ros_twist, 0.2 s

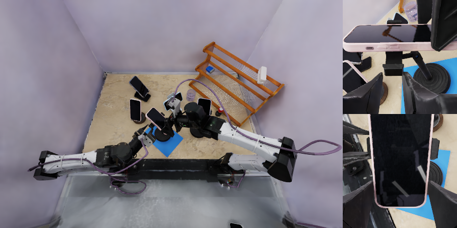R 178 36 224, 30 85 -44, 85 -45 -28, 75. L 162 120 214, 82 -57 -10, -55 -70 -46, 26. Camera -108 12 855, 48 0 -88, 0 -100 1

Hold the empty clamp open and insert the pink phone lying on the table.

right_twist: {linear: {x: -0.002, y: 0.009, z: -0.008}, angular: {x: -0.16, y: -0.19, z: -0.11}}
right_gripper: {position: 0.034}
left_twist: {linear: {x: 0.000, y: 0.000, z: 0.000}, angular: {x: 0.00, y: 0.00, z: 0.00}}
left_gripper: {position: 0.000}
